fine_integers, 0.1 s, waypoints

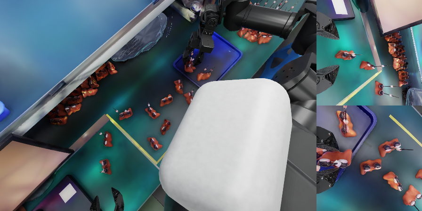R 338 -368 84, -7 33 -94, 81 57 14, 37. L 202 300 145, 73 -20 -65, -33 -94 -9, 55. Camera 158 52 860, 18 -19 -96, -73 -69 0
33772,-36847,8358,-13006,-25900,-3945,3668,20186,29954,14496,27513,-5290,12835,5464

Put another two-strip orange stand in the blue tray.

27932,-45533,8405,-12545,-26051,-3743,2218,16640,31509,17489,27677,-5265,12689,5516
